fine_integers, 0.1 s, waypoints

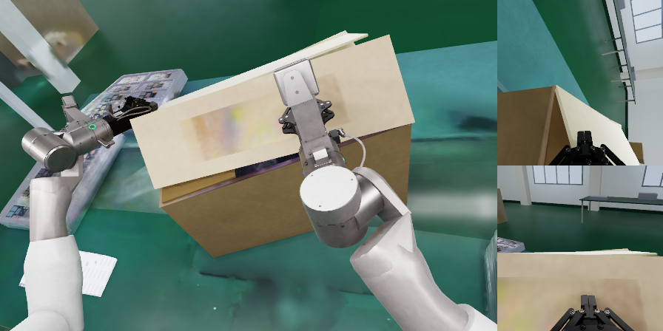R 590 -62 375, 93 35 -14, 35 -94 0, 0. L 661 329 337, 89 -29 -36, 25 -35 90, 0. Camera 147 -209 759, 56 40 -73, 24 -92 -32
59016,-6151,37454,-21714,-3931,-18894,0,66120,32867,33714,18235,9950,9741,0

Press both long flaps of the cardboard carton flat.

60713,-5377,36761,-22275,-3978,-18280,0,65126,32369,32314,18845,9782,9757,26
